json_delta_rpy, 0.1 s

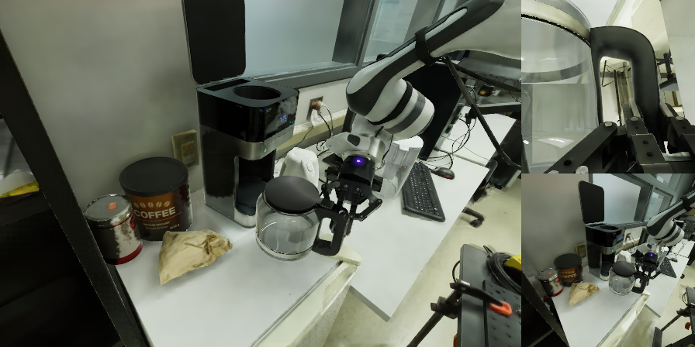R 487 95 280, -16 80 -58, -99 -13 10, 19. Camera 419 514 658, 46 -69 -55, -80 -59 7

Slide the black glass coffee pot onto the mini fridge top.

{"arm": {"position": {"x": 0.3, "y": -2.2, "z": -7.8}, "rotation": {"roll": 0.0, "pitch": 0.0, "yaw": 1.4}, "grip": 0.00}}
